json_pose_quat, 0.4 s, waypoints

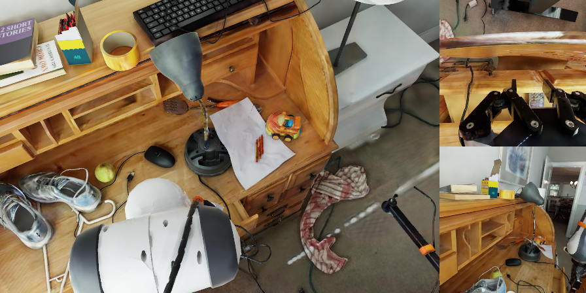R 319 -110 144, 0 3 -100, -14 99 3, 50. Camera 32 -61 1311, 46 -16 -87, -33 -94 0
{"arm": {"position": [0.319, -0.110, 0.144], "rotation": [0.003, -0.070, 0.997, 0.013], "gripper": 0.050}}

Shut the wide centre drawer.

{"arm": {"position": [0.314, -0.125, 0.089], "rotation": [0.003, -0.078, 0.997, 0.027]}}
